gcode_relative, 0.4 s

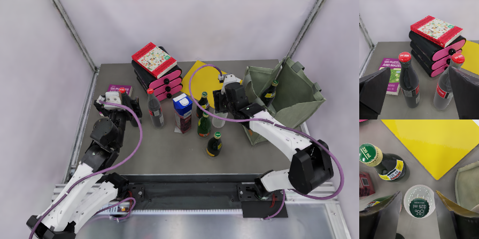R 361 -145 166, 78 21 -60, 25 -97 -1, 50. L 280 244 327, 100 0 6, 0 -100 0, 85. Camera -172 13 959, 49 3 -87, 0 -100 -4

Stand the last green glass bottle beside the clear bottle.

T1 G91 G1 X0.0 Y0.1 Z3.0 A0.0 B-0.3 C-0.2 S51.9
T2 G91 G1 X0.0 Y0.0 Z0.0 A0.0 B0.0 C0.0 S86.0
